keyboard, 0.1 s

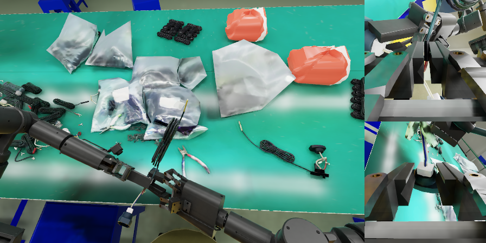R -105 489 89, -84 30 45, 19 -61 77, 26. L -115 431 77, 88 27 -38, 19 -95 -25, 6. Camera 635, -4 86 50, 100 4 0

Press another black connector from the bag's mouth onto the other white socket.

R> a1 f3 w2 x26 L> f2 w1 x6
